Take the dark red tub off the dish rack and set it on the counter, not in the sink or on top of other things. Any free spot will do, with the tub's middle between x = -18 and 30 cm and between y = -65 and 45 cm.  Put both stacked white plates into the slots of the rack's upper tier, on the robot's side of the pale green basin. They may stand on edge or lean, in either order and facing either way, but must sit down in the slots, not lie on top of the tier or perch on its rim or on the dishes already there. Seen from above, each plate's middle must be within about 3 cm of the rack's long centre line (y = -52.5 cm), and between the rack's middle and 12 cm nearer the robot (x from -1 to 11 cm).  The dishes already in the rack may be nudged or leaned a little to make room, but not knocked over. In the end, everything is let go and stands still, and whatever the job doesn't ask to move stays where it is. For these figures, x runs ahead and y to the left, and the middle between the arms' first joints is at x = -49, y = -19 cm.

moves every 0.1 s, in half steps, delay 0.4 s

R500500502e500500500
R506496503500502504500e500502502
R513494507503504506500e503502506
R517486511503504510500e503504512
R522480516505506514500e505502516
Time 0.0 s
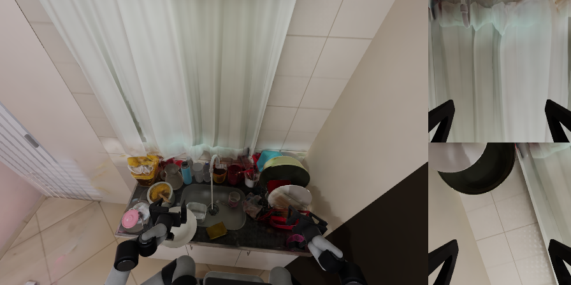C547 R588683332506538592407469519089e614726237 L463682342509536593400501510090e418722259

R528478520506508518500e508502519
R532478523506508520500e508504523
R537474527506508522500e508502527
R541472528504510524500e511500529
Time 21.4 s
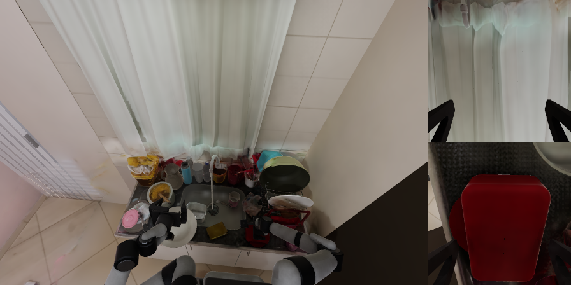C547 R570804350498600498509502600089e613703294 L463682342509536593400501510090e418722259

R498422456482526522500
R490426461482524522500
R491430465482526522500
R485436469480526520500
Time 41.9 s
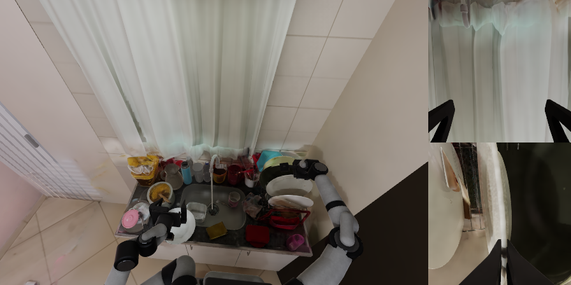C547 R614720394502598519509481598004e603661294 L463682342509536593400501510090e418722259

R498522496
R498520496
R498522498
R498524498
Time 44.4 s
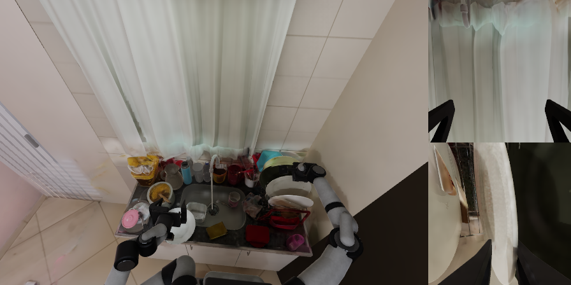C547 R614725394502598520509479597022e604662293 L463682342509536593400501510090e418722259

R503494516524498496500
R502496520530498495500
R506496522532500497500
R504498520530500497500
R503502516524500498500
R501506514518500498500
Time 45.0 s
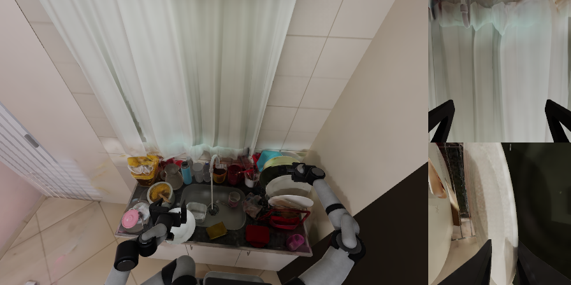C547 R614725397503595530508470595022e605662292 L463682342509536593400501510090e418722259

R501506508510500499500
R501506506510500499500
R501506510516498499500
R501508512518498498500
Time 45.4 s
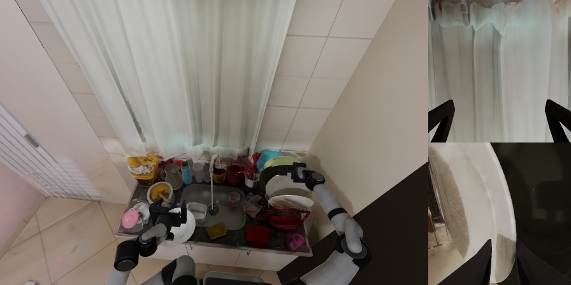C547 R615724401505587548507452587022e607662288 L463682342509536593400501510090e418722259

R501508506510500499500
R498506500
R498506498
R500506498
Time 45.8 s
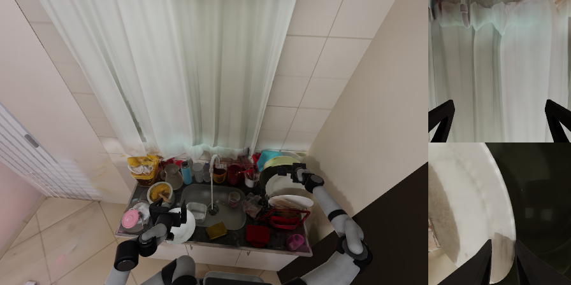C547 R615724404506582557507443582022e608663288 L463682342509536593400501510090e418722259

R500506498
R498506498
R498504498
R500506498
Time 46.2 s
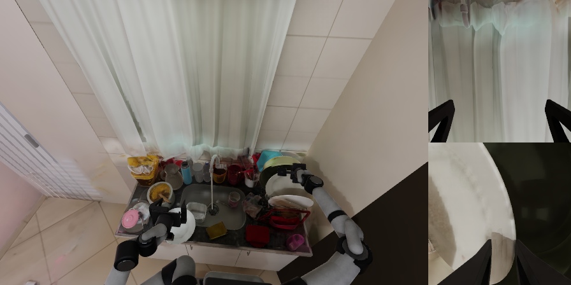C547 R615725404506580559507441580023e608664288 L463682342509536593400501510090e418722259

R498504498
R498504498
R498504498
hold
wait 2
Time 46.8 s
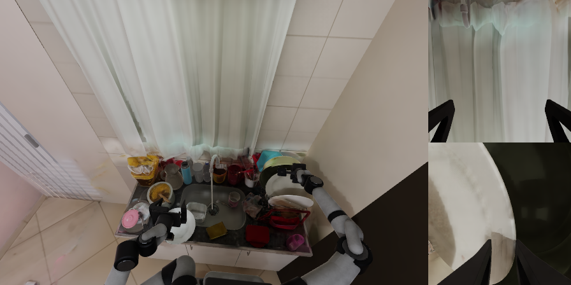C547 R615725404506580559507440580023e608664287 L463682342509536593400501510090e418722259

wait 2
R499490492502500500500
R499478486506500499500
R496464474
R491452469502500502500
R477446464496500502500
R467440463494502501500
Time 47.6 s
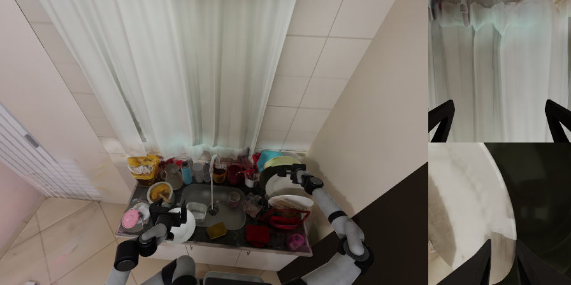C547 R615724403506580560506440579023e609663286 L463682342509536593400501510090e418722259

R472446474498502500500
R464460477497506506500
R455474472491510511500
R456480478493506509500
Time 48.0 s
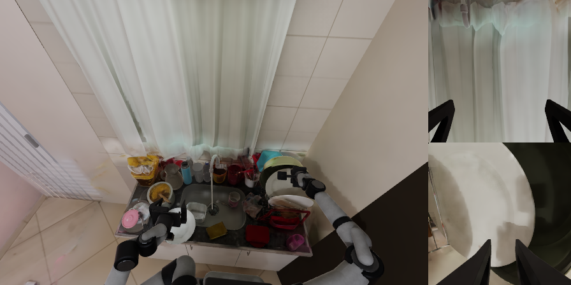C547 R611720395505582557506443582023e609659280 L463682342509536593400501510090e418722259

R457486486495512514500
R452504482492520523500
R442514483491520529500
R441518487493520529500
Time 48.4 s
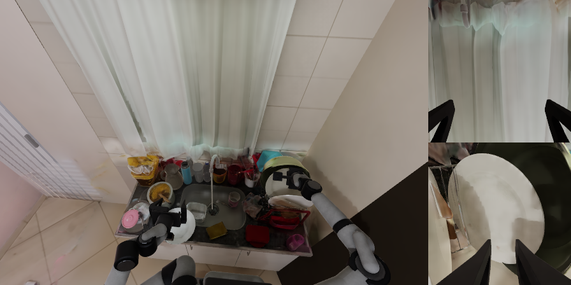C547 R602717388503586551512449585023e608656276 L463682342509536593400501510090e418722259

R445520489493524529500
R443522487493524529500
R443522489493522529500
R445524487493522531500
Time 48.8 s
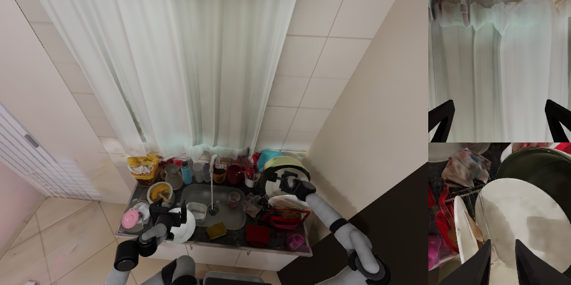C547 R592722383494590543532461587023e608656276 L463682342509536593400501510090e418722259

R470508497498514518500e511516507
R469508495497514516500
R463514493496520522500
R471512495497514516500
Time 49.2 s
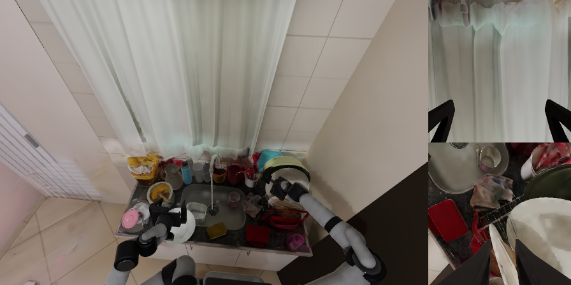C547 R580730378481591537553478582023e609658279 L463682342509536593400501510090e418722259

R471514495497516516500
R461516493496522522500
R467514493496514518500
R469516495496514518500
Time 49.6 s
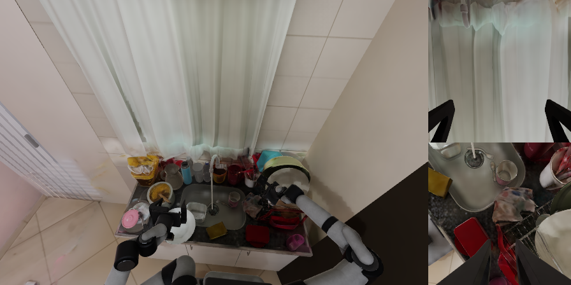C547 R571736374471590534563491577023e611662281 L463682342509536593400501510090e418722259

R457518494496520522500
R465514495497514516500
R469518495495514516500
R459522494496520522500
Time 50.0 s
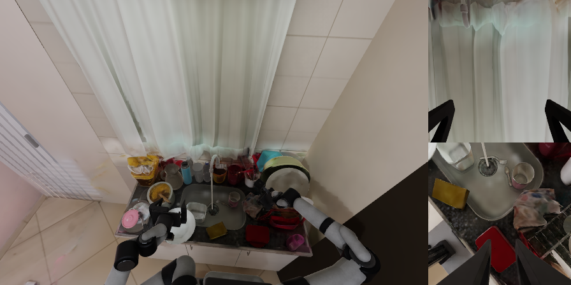C547 R564742370463587532572505570023e612665283 L463682342509536593400501510090e418722259

R463520491496514518500
R467524489494514519500
R459522496496520522500
R463520493495516516500
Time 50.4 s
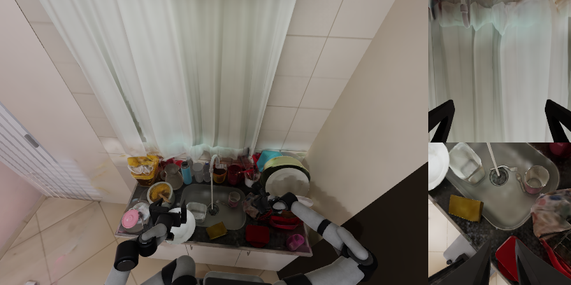C547 R556747368454583533578519560023e613669284 L463682342509536593400501510090e418722259

R465526489493516517500
R455522494494518523500
R459522492494514519500
R461526489493514517500
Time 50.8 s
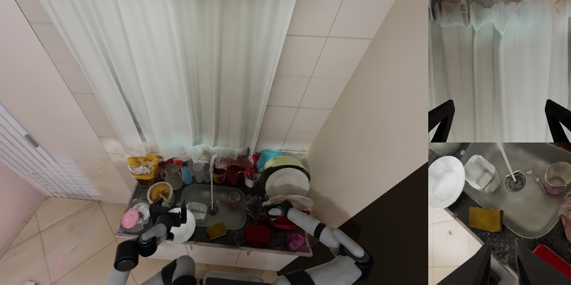C547 R547754363446577533580534550023e614674286 L463682342509536593400501510090e418722259

R453524494494520521500
R457524490494516519500
R457528488491514517500
R453528494492518519500
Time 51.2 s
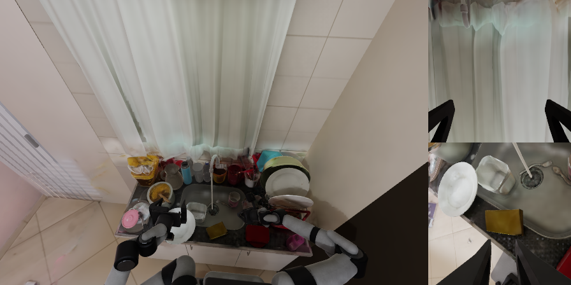C547 R539760359439571535579548539023e615680288 L463682342509536593400501510090e418722259

R453526490493516517500
R453528486491516517500e486530523
R451526492492520519500e482532526
R454524498493516517500
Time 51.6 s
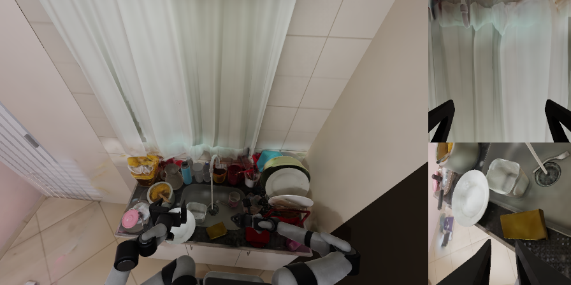C547 R529766356434565538575561527023e615687290 L463682342509536593400501510090e418722259

R454524500495516516500
R451532494491520517500
R451534490491518517500
R451534492491518515500e472554521
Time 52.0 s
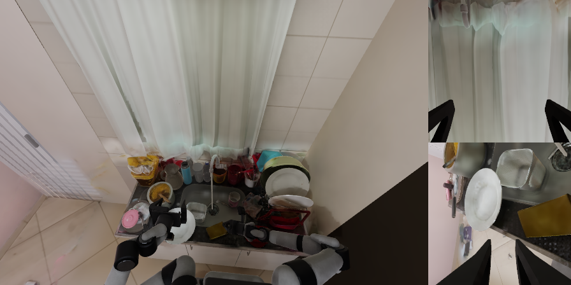C547 R518773350430558541568572513023e612696295 L463682342509536593400501510090e418722259

R449534495491520515500e466556521
R443528493491518517500
R441526493491518517500
R443530491491518515500
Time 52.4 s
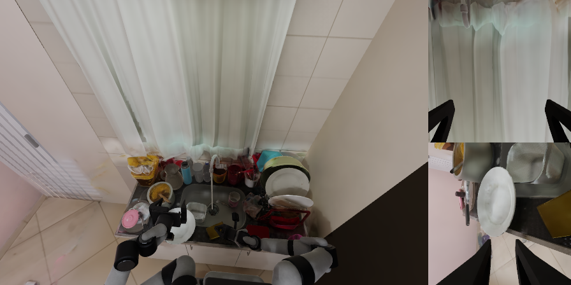C547 R507779346428552546558581501023e609708298 L463682342509536593400501510090e418722259

R445528493491518515500
R464518499495512509500
R472514504497512506500
R477514510499512506500
